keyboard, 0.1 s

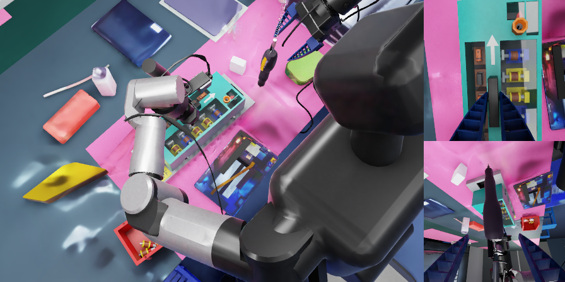R 197 874 583, -59 77 -25, 39 0 -92, 79. L -63 1028 454, 25 94 24, 68 0 -73, 18. Camera 1150, 0 94 33, 100 0 0

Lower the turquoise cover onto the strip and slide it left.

L> z18
